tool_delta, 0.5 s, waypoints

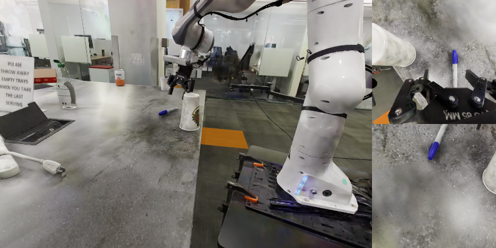R -33 261 933, -25 95 -20, -75 -6 66, 88. Camera 358, 2 39 92, 100 -5 0

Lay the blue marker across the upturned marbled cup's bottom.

R498550518507464497501
